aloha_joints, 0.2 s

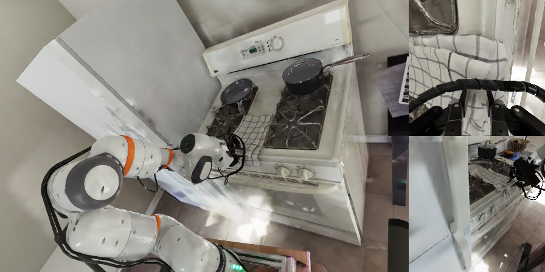R joints -19 -12 21 -167 28 185 74, 452 -57 27, 48 -9 -87, -85 17 -49, 30. Camera -97 -489 735, 58 57 -59, 26 -81 -53
[-0.339, -0.212, 0.362, -2.911, 0.490, 3.226, 1.288, 0.34]

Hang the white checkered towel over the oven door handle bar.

[-0.340, -0.228, 0.364, -2.916, 0.492, 3.216, 1.288, 0.00]
